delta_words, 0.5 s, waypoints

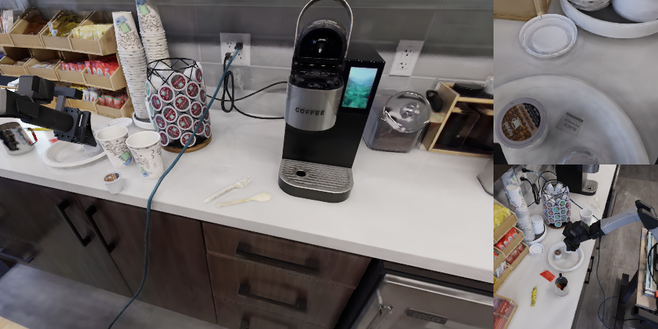R -524 409 682, 19 65 73, 97 0 -25, 38. Camera 453, 0 59 81, 100 0 0

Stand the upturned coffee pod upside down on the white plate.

R left 4 down 14 away 2 tipaway 1 ccw 1 close 6
